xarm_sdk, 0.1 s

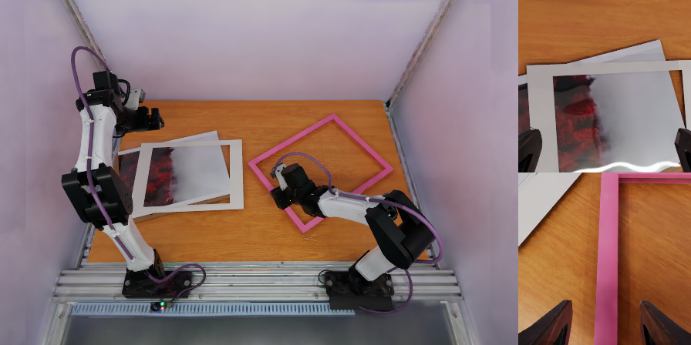R 296 -67 65, 52 39 -76, 59 -81 -2, 45. L 445 354 227, 46 -21 -87, -2 -97 22, 92. Camera -163 4 967, 51 -1 -86, 0 -100 1
right.set_servo_cartesian([296.0, -67.3, 65.4, -178.8, -40.4, 35.1])
right.set_gripper_position(413)
left.set_servo_cartesian([444.7, 354.2, 227.2, 165.5, -26.7, 5.4])
left.set_gripper_position(850)

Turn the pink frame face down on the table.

right.set_servo_cartesian([304.4, -60.5, 60.8, -179.5, -43.6, 34.2])
right.set_gripper_position(407)
